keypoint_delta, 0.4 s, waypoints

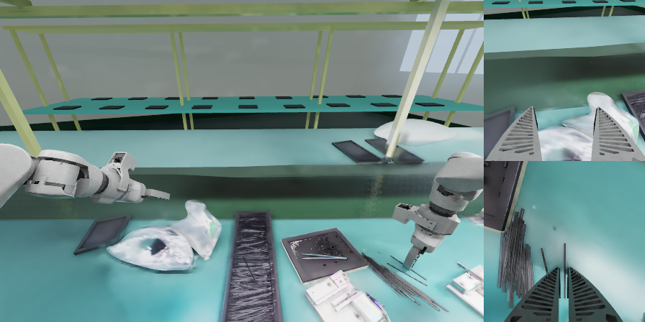R 569 626 438, 0 100 0, 85 0 53, 13. L -324 419 563, 9 69 71, 99 0 -12, 109. Base. Camera 643, 0 45 89, 100 1 0

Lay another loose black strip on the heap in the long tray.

R500503499497499500505499505 L500500500500500501500500500 B500500500
